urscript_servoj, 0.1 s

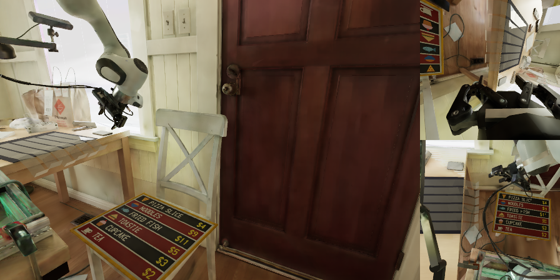R joints 13 24 0 -127 66 130 -55, 475 252 128, -13 71 -70, -20 67 71, 88. Camera -20 -708 325, 77 57 -29, 59 -81 -1
servoj([0.2197, 0.4104, 0.0024, -2.2218, 1.1510, 2.2718, -0.9608])
rq_move(1)

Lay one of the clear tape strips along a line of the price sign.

servoj([0.2353, 0.6505, 0.0222, -2.0899, 1.4004, 2.3623, -1.1546])
